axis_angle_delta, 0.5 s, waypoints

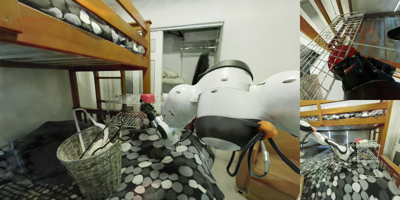R 800 153 378, 79 19 59, -38 90 21, 7. Camera 67 517 556, 85 -49 -20, -51 -86 0

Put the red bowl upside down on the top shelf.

position: 1.4 0.5 -1.2; rotation: -0.79 0.27 0.55 1.8; gripper: 0.0
